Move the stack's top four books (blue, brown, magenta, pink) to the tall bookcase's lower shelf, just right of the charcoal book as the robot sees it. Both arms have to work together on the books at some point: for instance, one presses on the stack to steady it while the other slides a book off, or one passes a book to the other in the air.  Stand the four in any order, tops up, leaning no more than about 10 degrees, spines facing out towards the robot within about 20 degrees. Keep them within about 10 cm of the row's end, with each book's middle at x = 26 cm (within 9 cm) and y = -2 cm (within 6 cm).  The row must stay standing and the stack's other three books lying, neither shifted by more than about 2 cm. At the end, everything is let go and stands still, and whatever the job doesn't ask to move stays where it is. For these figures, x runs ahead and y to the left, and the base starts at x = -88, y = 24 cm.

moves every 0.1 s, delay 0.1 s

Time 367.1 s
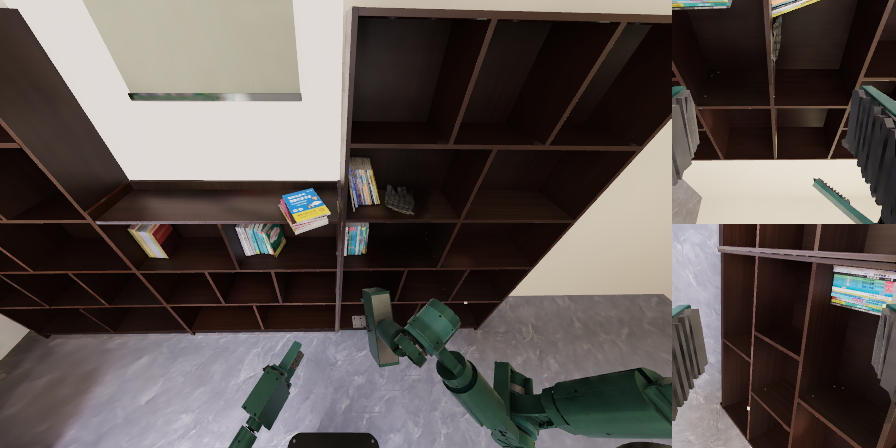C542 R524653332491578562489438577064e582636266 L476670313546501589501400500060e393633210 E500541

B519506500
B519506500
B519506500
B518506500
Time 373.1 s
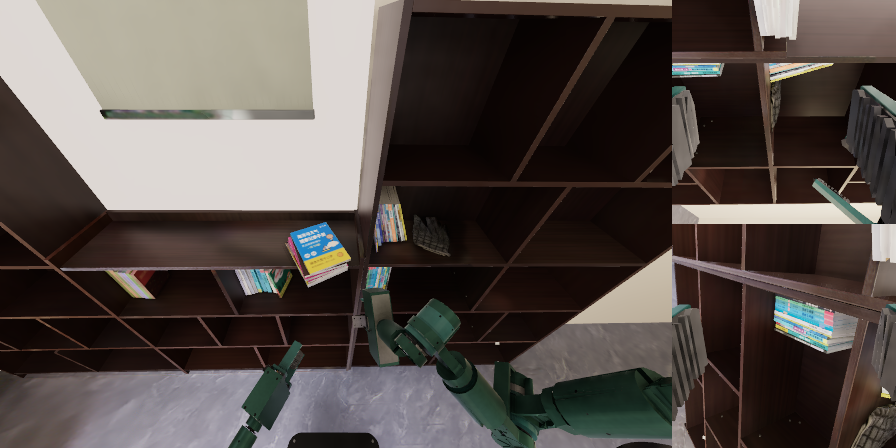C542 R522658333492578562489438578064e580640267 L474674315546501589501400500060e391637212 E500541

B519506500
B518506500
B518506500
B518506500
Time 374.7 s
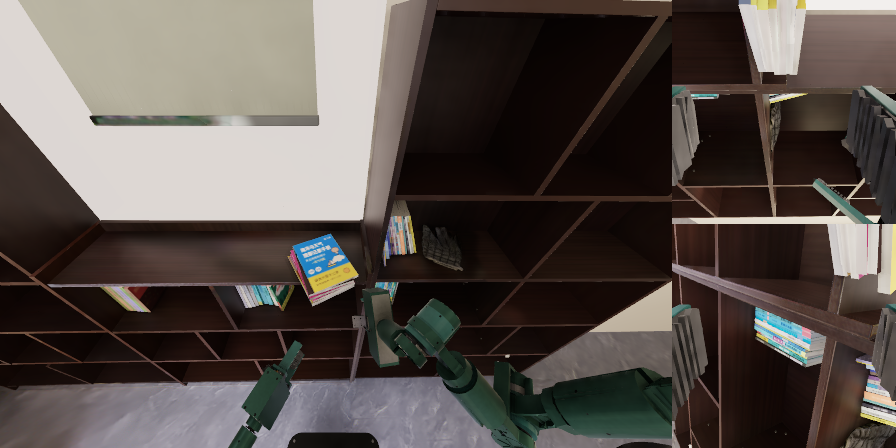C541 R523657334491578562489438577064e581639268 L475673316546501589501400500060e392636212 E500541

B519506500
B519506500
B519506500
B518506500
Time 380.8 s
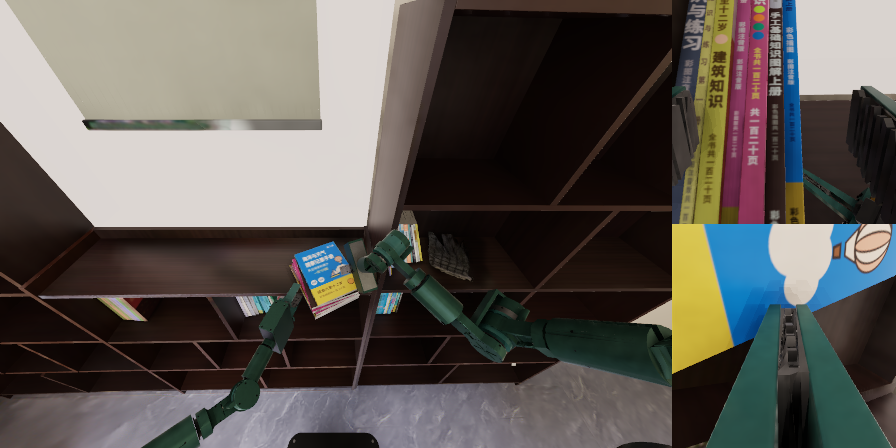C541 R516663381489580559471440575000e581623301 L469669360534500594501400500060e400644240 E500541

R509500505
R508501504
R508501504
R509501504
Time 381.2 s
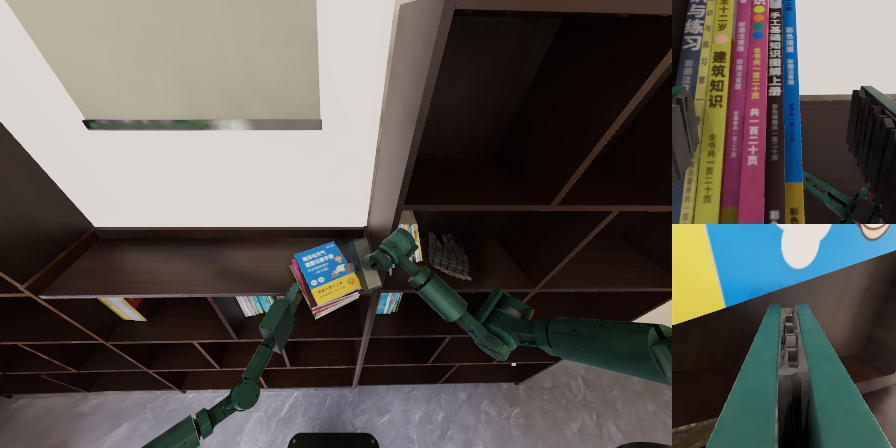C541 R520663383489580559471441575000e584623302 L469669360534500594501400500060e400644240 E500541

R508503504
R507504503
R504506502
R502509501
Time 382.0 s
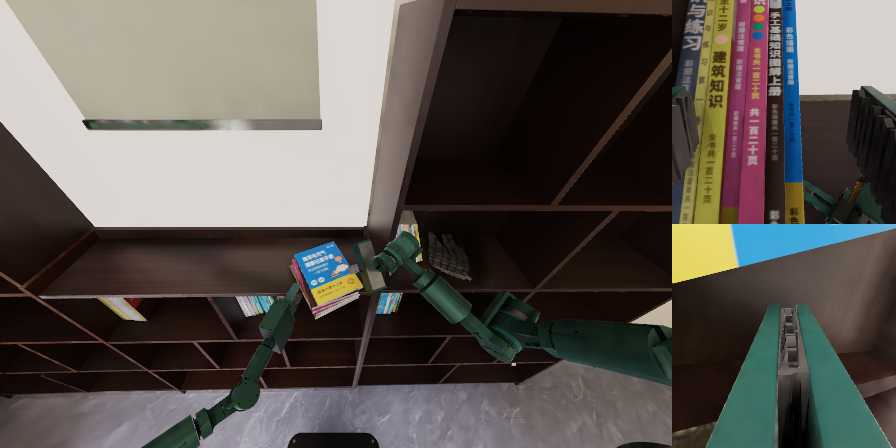C541 R523668384489580559471440575000e586625301 L469669360534500594501400500060e400644240 E500541

R498509499
R498508498
R495506498
R493504497
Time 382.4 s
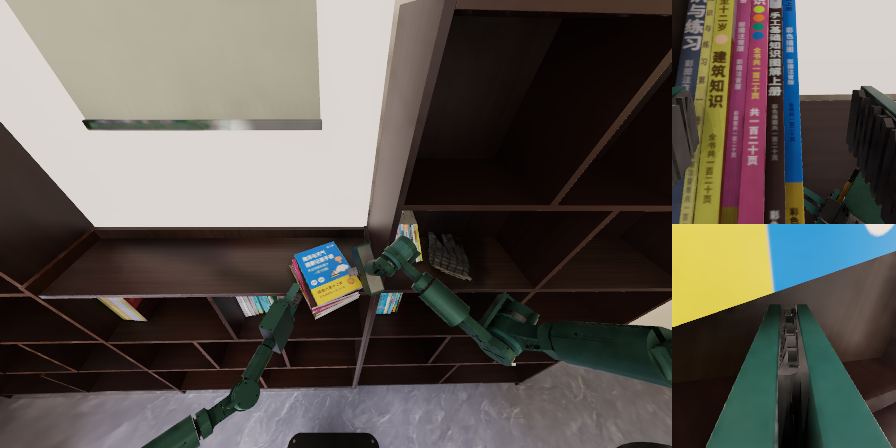C541 R521672383489580559471440575000e586625300 L469669360534500594501400500060e400644240 E500541

R492501496
R491500495
R491501495
R491501495
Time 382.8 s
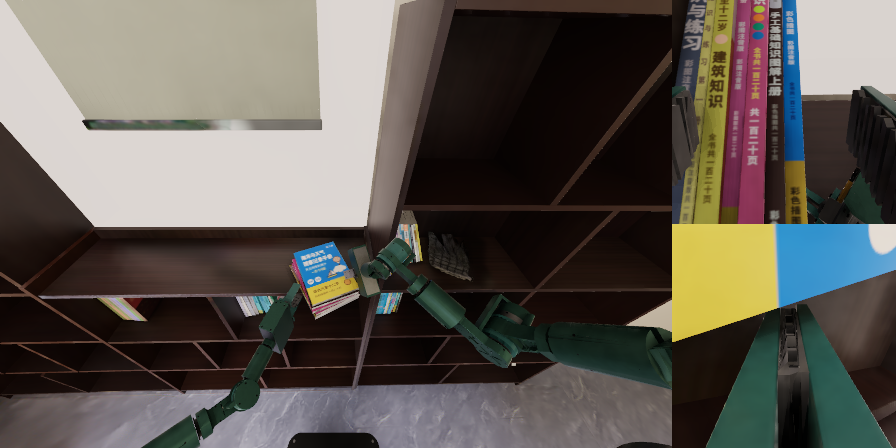C541 R518672382489580560471440575000e583625299 L469669360534500594501400500060e400644240 E500541

R491501495
R491500495
R492500495
R491501495
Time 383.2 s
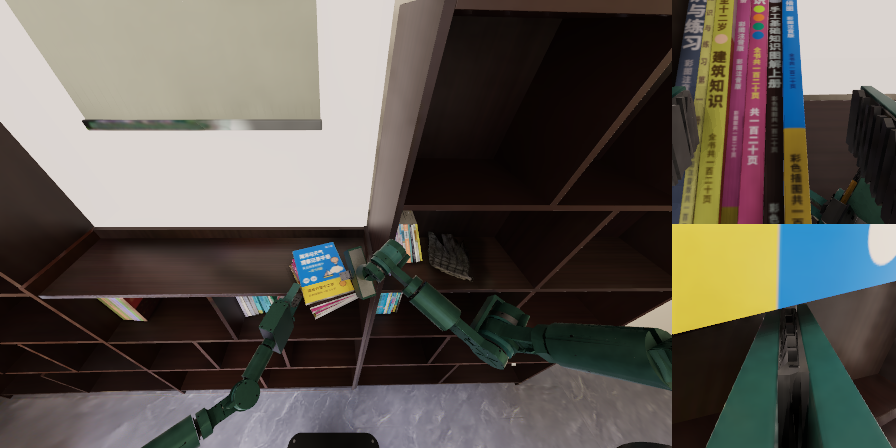C541 R515671380490580560471440575000e580624298 L469669360534500594501400500060e400644240 E500541

R491501495
R490501494
R490501494
R490501494
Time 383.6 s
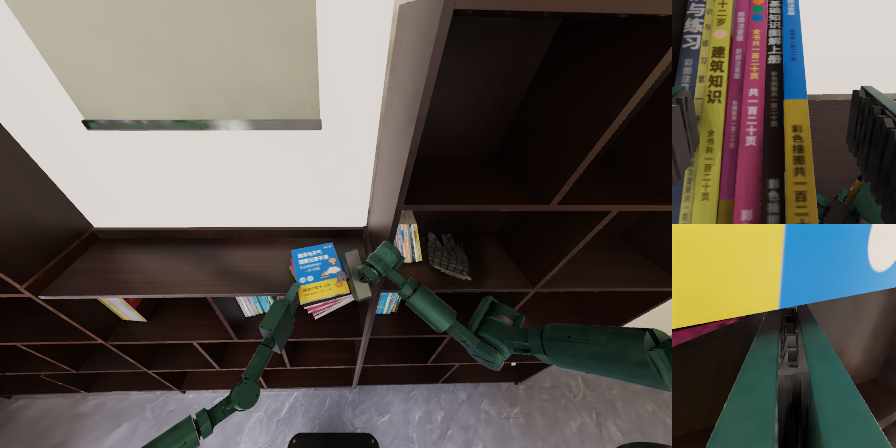C541 R512671379490579560471440575000e578624298 L469669360533500594501400500060e400644240 E500541

R490501494e497497504
R490501494e498496505
R490501495
R489501494
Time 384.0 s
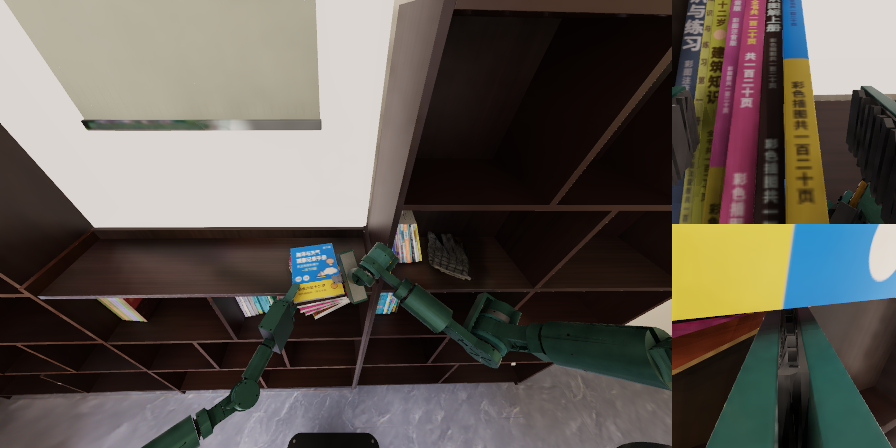C541 R508671377490579560471440575000e576623298 L469669360533500594501400500060e400644240 E500541

R493501495
R500500500
R500500500
hold
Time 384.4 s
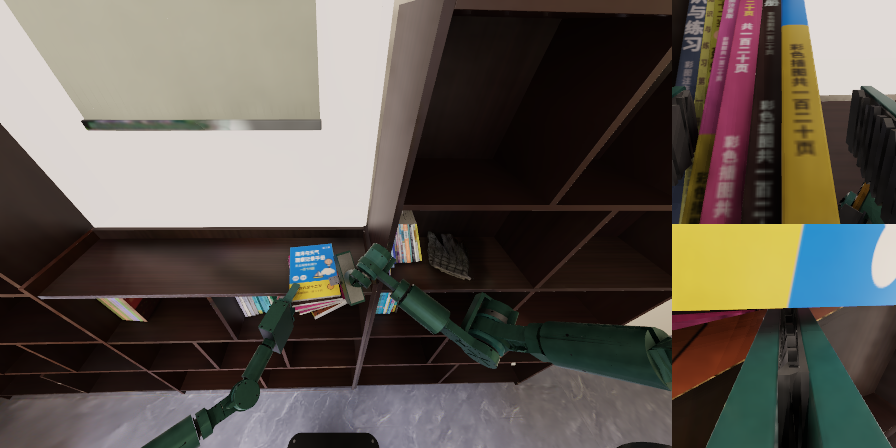C541 R507671376489580560471440575000e575622298 L469669360533500594501400500060e400644240 E500541

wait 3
R498501499
R497501499
R494500499
R492500498
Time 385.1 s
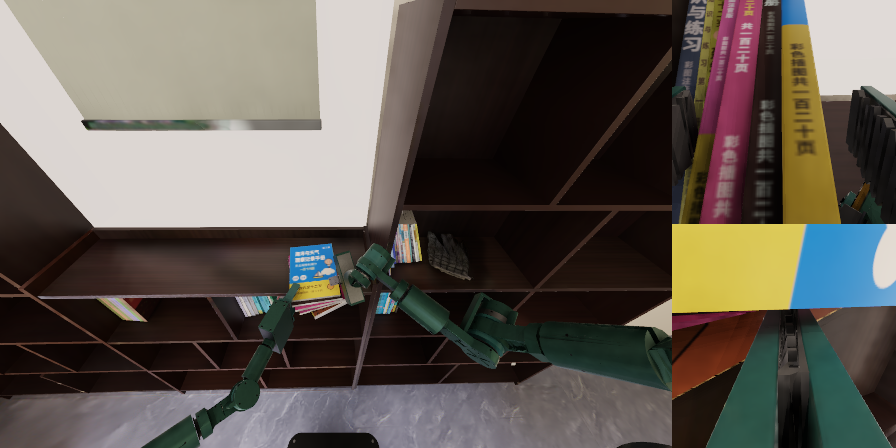C541 R506671376490580560471440575000e575622298 L469669360533500594501400500060e400644240 E500541

R493501498
R495501498e500496506
R497500499e501496506
R498500500
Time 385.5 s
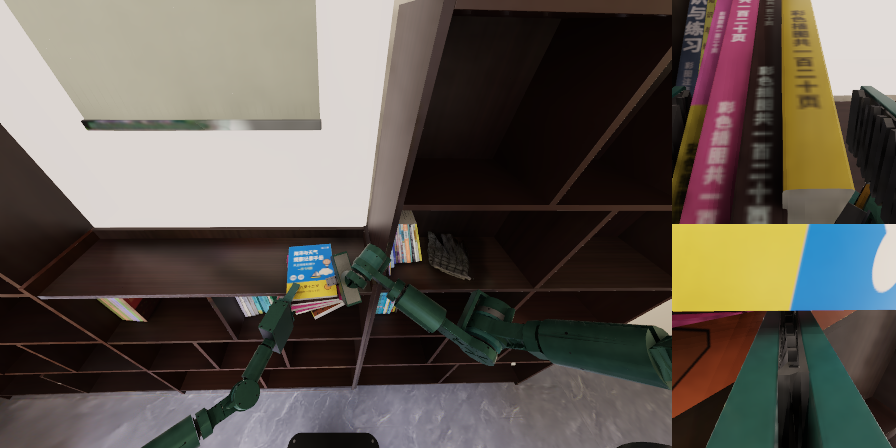C541 R504671375490580560471440575000e574621299 L469669360533500594501400500060e400644240 E500541

hold
hold
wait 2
R501500500 L500500500500499500460
R504499500 L500500500500499500460
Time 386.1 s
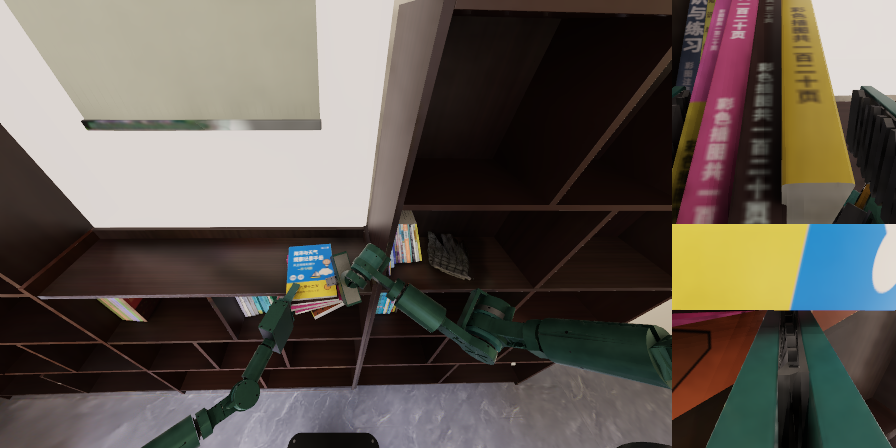C541 R504671375489580560471440575000e575621299 L469669360533500594501400500050e400644240 E500541

R509496497 L500501500500500500460
R513494494 L500501500500500500462
R517491484 L500500500500500500464
R520489476 L499501500500500500464e493502506
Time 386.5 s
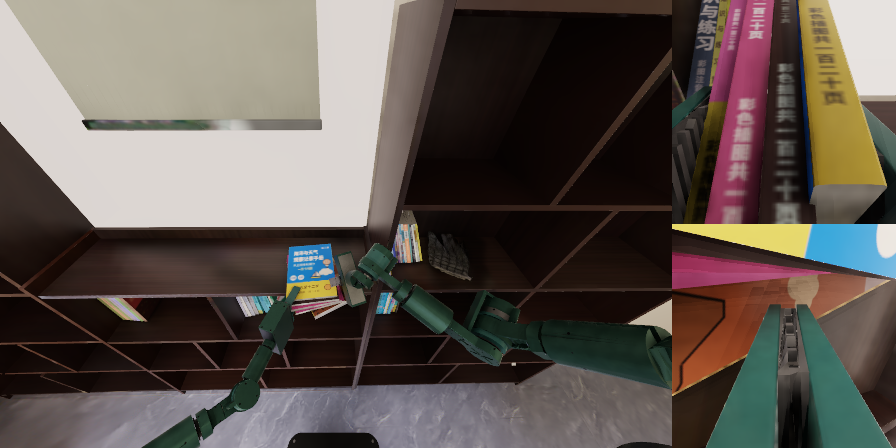C541 R509668371489580559471440575000e579624298 L469671360533501594501400501037e400644240 E500541

R521488466 L499500500500500500464e492502508
R521487460e521513491
R521487457e519512490 L499495499
R521486457 L500491498
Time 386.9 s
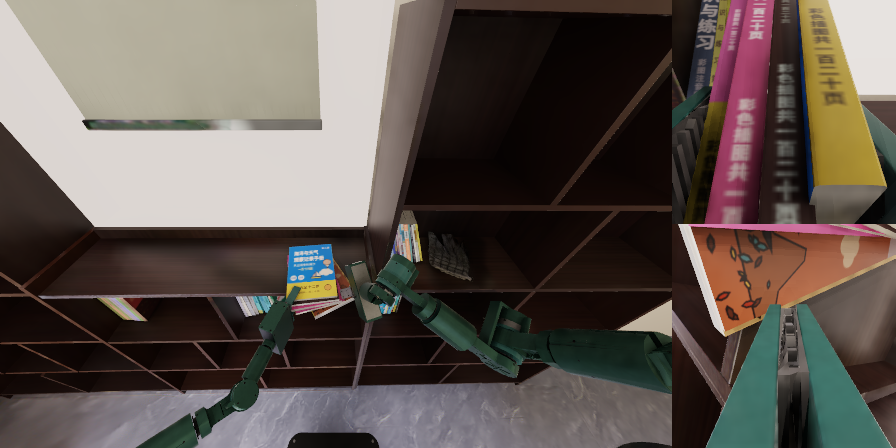C541 R517662355489580559471440575000e587629294 L469670360534502594502400501037e398644240 E500541

R521486456500500500514 L498487494501500501490
R520486457500501500506 L498484489e491500490
R518488462498505502506 L497484477503501503490e484499484
R515490465497508504500 L496486467505502506490
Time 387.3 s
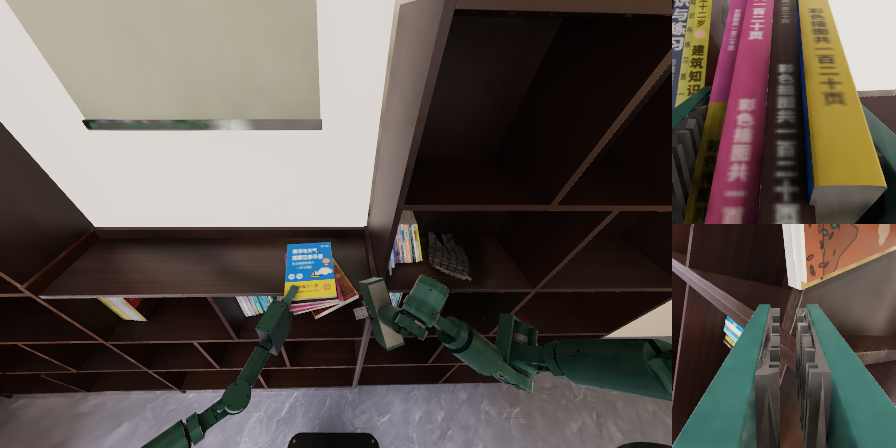C541 R526656338490580559474441577007e590633288 L468664355534500594506400498037e395643234 E500541

R510492472495514508513 L494490454507503509490
R506494477492520510509e486503489 L493491446509503511490
R503496481491524512513e482501490 L493493441509504513490
R501497484490525514509 L493493440509504513490
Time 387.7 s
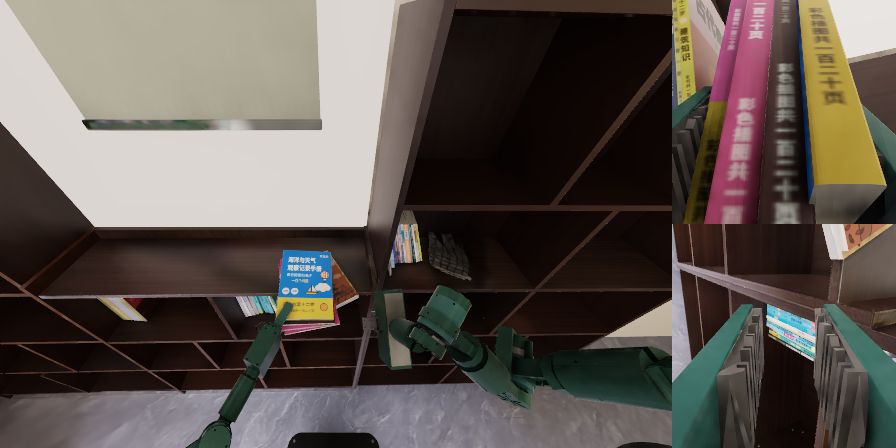C541 R529654327493585553505448585025e586635282 L466659334539494592522404484037e386639223 E500541

R501497484490526514513 L493496445510504514490
R501497484490526514509 L494498451512504515490
R500497484489526514513e487500491 L495501461513505517490
R501497484489527514509e490499495 L496504469514506519490
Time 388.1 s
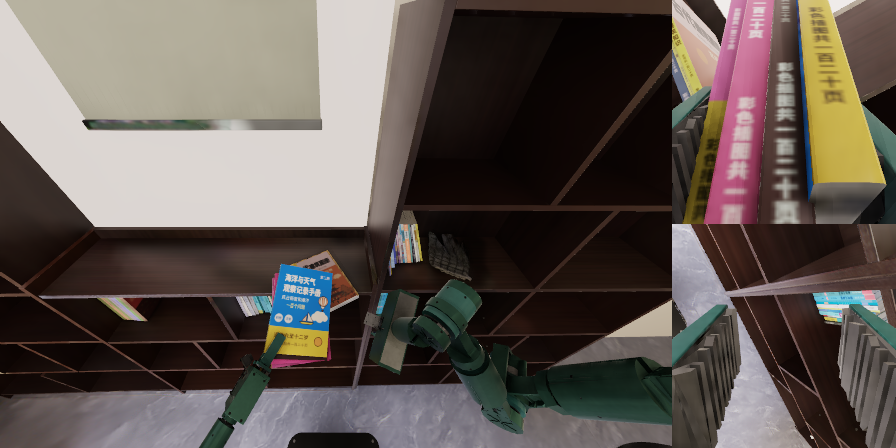C541 R530652320493591541548467581043e579636275 L464658314548488587542417465037e375635215 E500541

R501497485490526514513 L496507476515506520490
R501498484490526514509 L496509481516506520490e483497502
R501497484489526514513e523493541 L496509483516505520490e484497502
R502496487490525513509 L497508482516505521490
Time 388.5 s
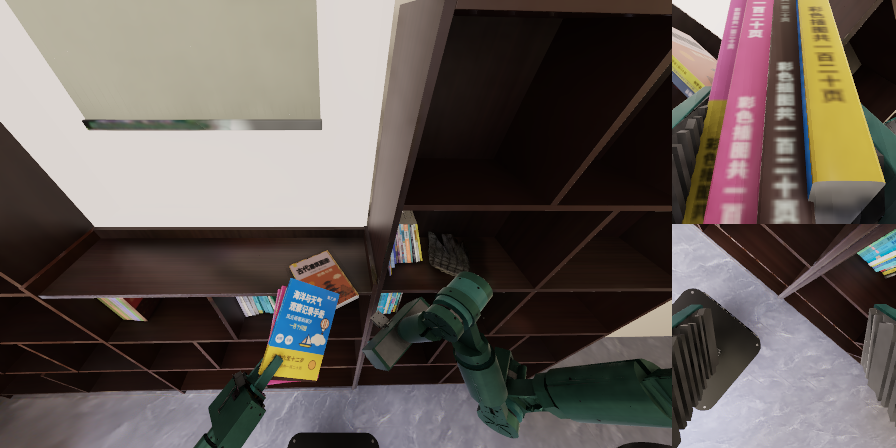C541 R529651313486594530582494557061e580634279 L462661305560485578561444443037e367633215 E500541

R501497488491524512507 L495509484516506521490
R500497488491524513500e533481548 L496510485516506521490
R495498490491523512500e525485534 L495513488516505520490
R492499492491522511500 L495514491516506520490
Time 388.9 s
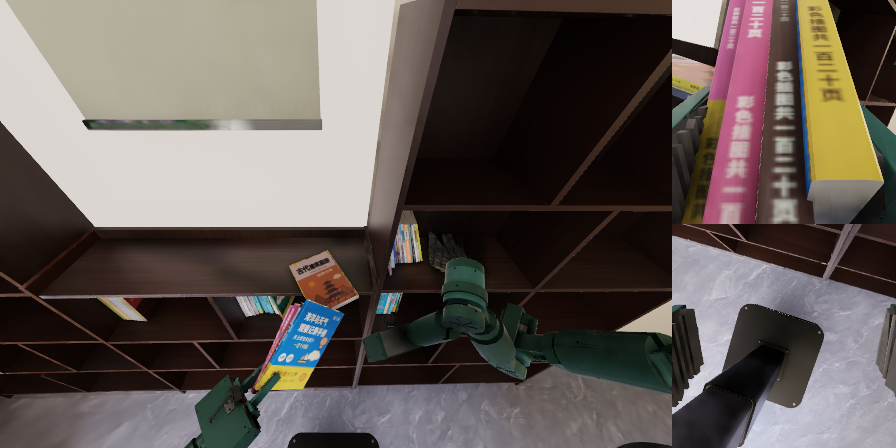C541 R529650308478595523596517522068e590629295 L461666299572488569566481428037e361631217 E500541

R485499494492521511500 L495517495516506521490
R481500496493520511500e496506490 L495518498516505521490
R478500495492520511500e495507487 L495519499516505520490
R479500496492519511500 L495519500516506520490
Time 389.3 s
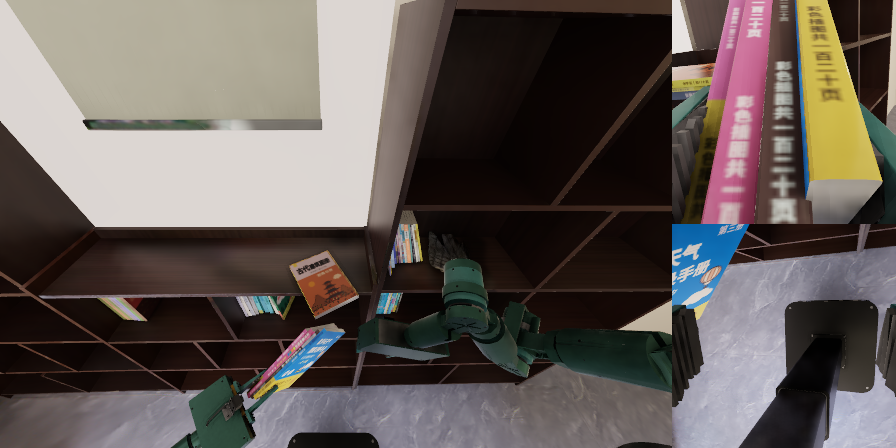C541 R521649305469593520593534490068e591630293 L460674297580497560559521422037e357630219 E500541

R478500497492520511500 L496517500514505518490
R478501496492520510500 L497514500512504515490
R478501496493520510500 L497508500508503510490
R478500496493520511500e494508481 L498504500505502506490
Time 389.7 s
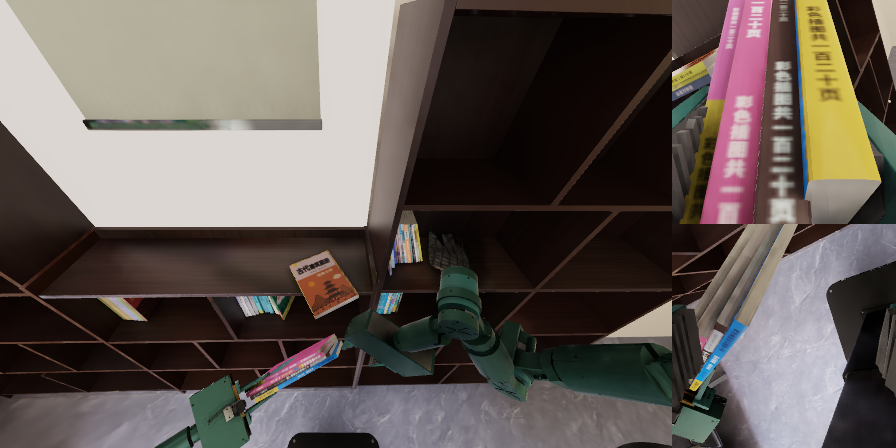C541 R512649304460589521579545459068e587634284 L458682297584507554545547424037e354630221 E500541

R479500496492519511500e495506483 L499500500503501502490
R479500497492519510500 L499498500
R481500497493517509500 L499497500
R484500497494515508500 L500497500e501500498
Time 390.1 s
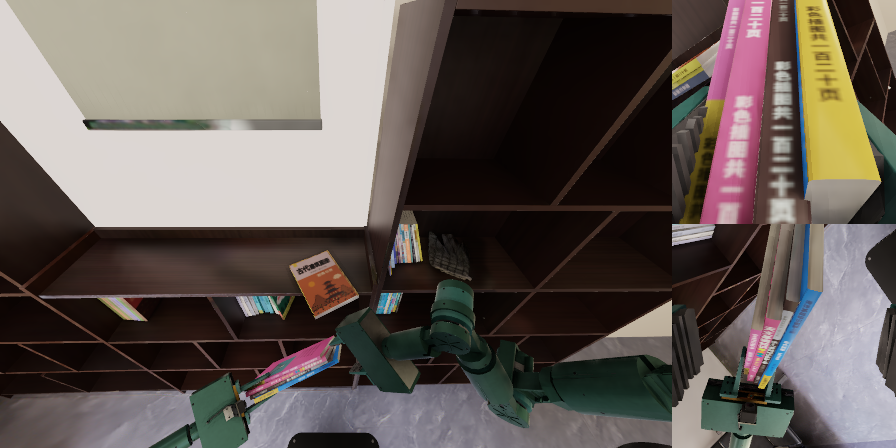C541 R503649302452585523557550434068e584637277 L458682297584508553543550425037e354630222 E500541

R489501498496511506500e501502496 L500497500
R492501498498507504500e505500506 L500498499
R497501501
hold
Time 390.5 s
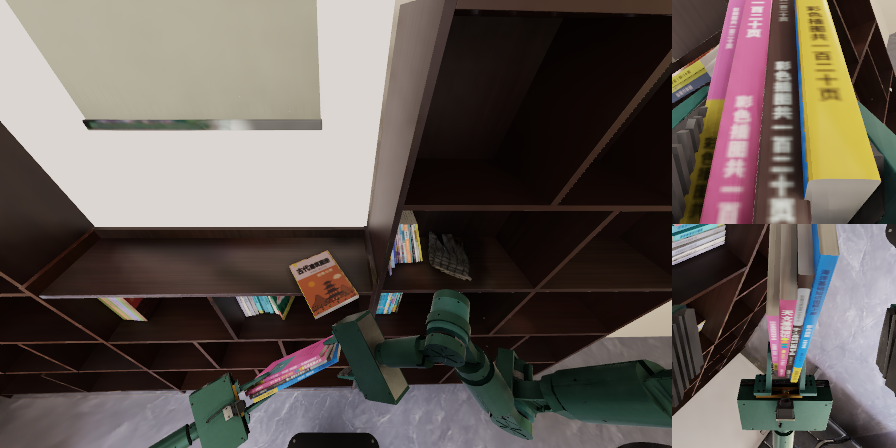C541 R499649302450583525545550426068e583637274 L458682297584508554543550425037e354630221 E500541

hold
hold
hold
hold
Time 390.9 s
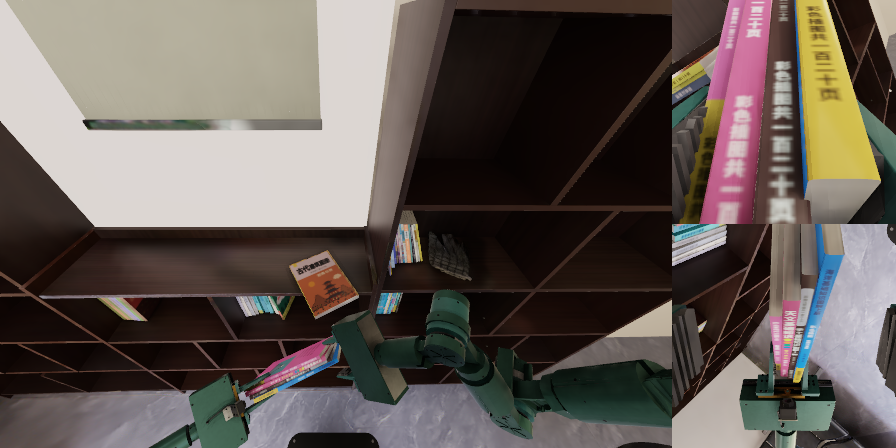C541 R499649302450583525545550426068e584637274 L458681297584507553543550425037e354630221 E500541

hold
R498506501
R495511502
R491522505
R487531507e510502503
R487532507e509501504
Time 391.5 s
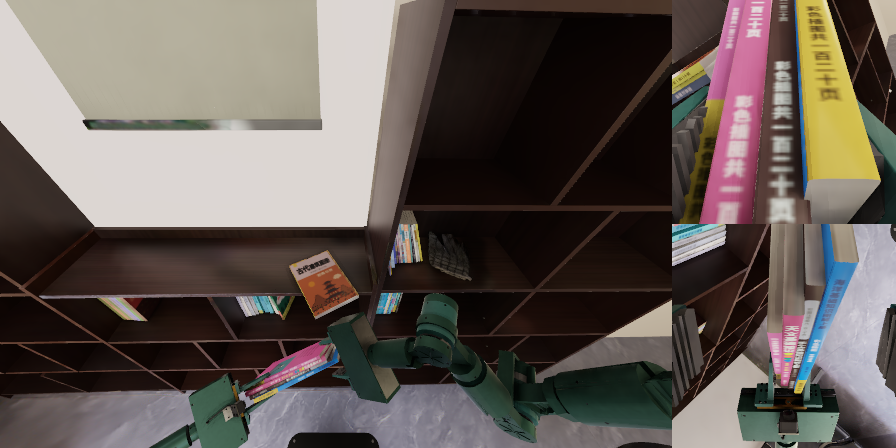C541 R495657304450583526545550426068e585638273 L458681297584507553543550425037e354630221 E500541

R487530508
R488524507500500499460
R490519505500500499460
R493512503500500500460
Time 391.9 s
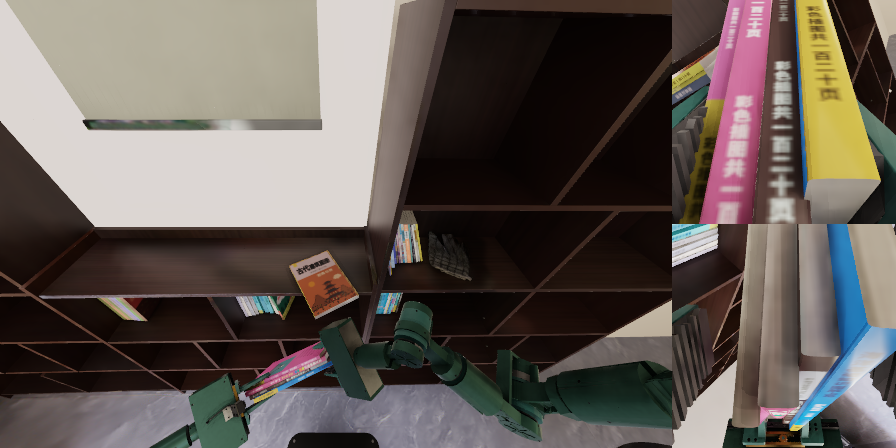C541 R491668307451583526545550426047e587639273 L458681297584507553543550425037e354630221 E500541

R496508502500500500460
R498504501501499500462
R499501500501499500462
R499500500501499500463
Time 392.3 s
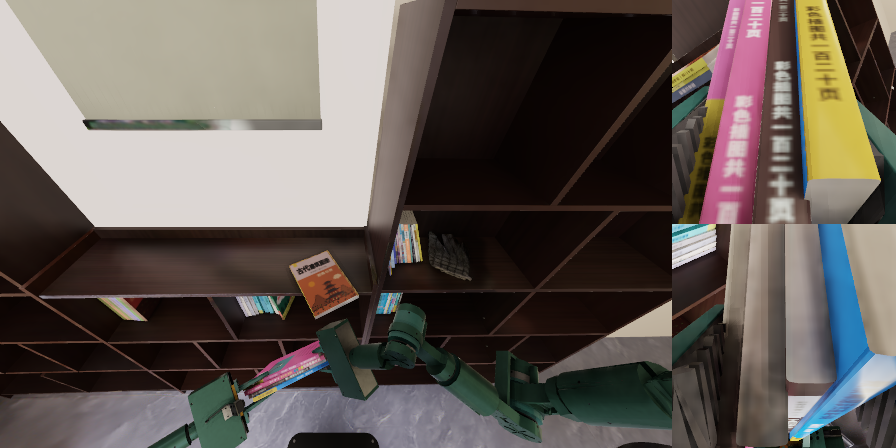C541 R490670307451583526544549425038e587639273 L457682298584508554543551426037e354630221 E500541

hold
Re501499505
Re501499505
hold
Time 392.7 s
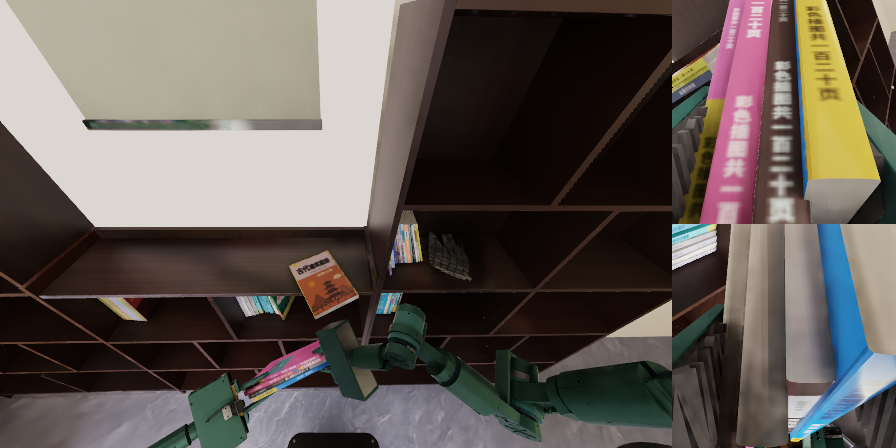C541 R490670307451583526544550425038e587639273 L457682298584508554543551426037e354630221 E500541

hold
hold
L501499500499500499539
L501499500499500499539
L501500500500500499534
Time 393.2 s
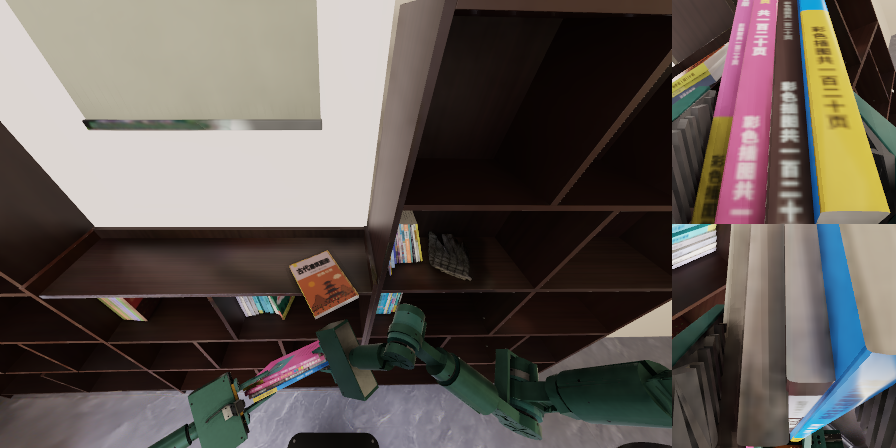C541 R490671307452584526546549426037e587638273 L459680297584506553544550425053e354630221 E500541

L499504500500500501523
L499503500500500501511
L499502499
hold
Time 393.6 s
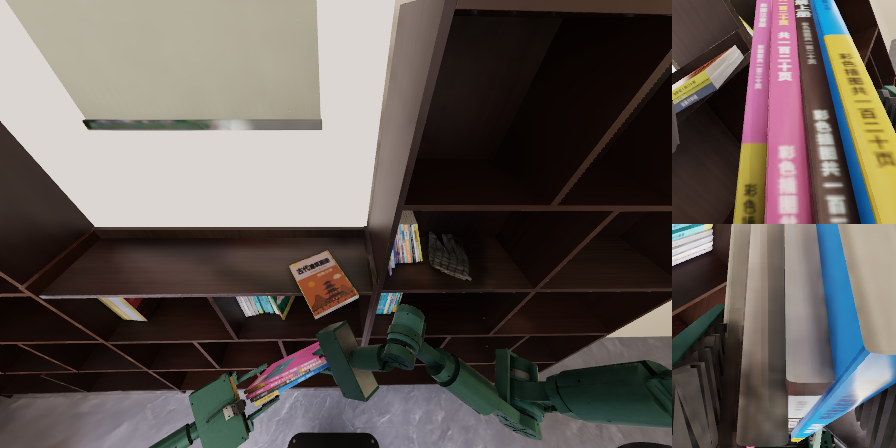C541 R490671307451584526546549426037e588638273 L459680298584505554544550426076e354630221 E500541

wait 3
L499501499
L492500495
L485499490
R505503500501499498490 L474499483
R510505501502498497490e507499508 L466499478
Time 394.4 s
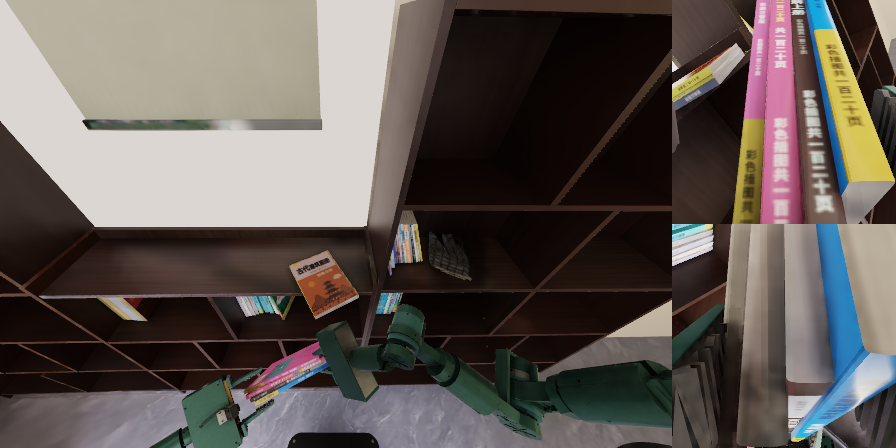C541 R491671307452584526547549427037e589639274 L453679294584505554544550426076e350627219 E500541

R524511502505495492490e515500510 L465500477
R535516504508493489490 L467499478
R550524505510491485490 L476500484
R558527506512489482490 L484500489
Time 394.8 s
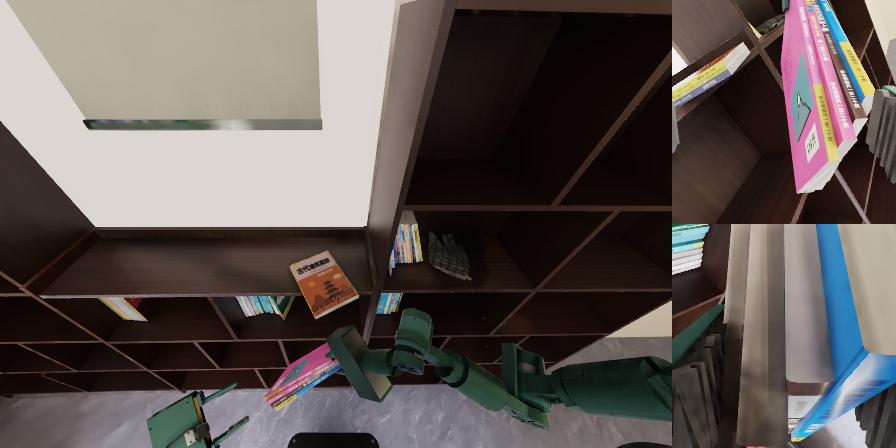C541 R504677308462587530561549437037e597639277 L439679285584506553544550425076e343621216 E500541

R563529507513489480490 L493500495
R563529507514489481490e538501499 L498500498
R563528507514489481490e539501495
R563529505513489481490
